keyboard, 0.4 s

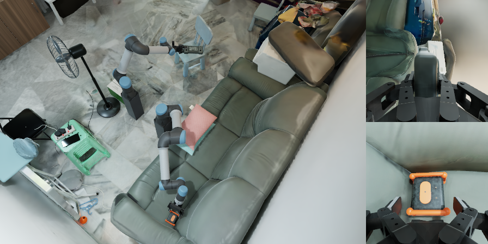R -83 2240 259, -27 81 -52, -89 0 46, 85. L 28 2096 1970, 100 0 3, 0 -100 1, 31. Camera 2771, 0 89 45, 100 0 0

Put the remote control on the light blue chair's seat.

L> a65 f71 w78 q7 x31
